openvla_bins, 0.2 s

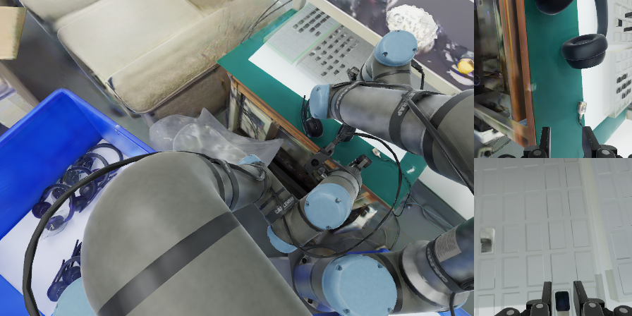R 405 -215 846, 25 5 97, 68 71 -21, 23. L 320 27 725, 51 -22 83, 53 -68 -51, 32. Camera 762, 4 -35 -94

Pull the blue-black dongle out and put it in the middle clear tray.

127 127 121 128 128 128 68 128 128 128 128 128 128 94
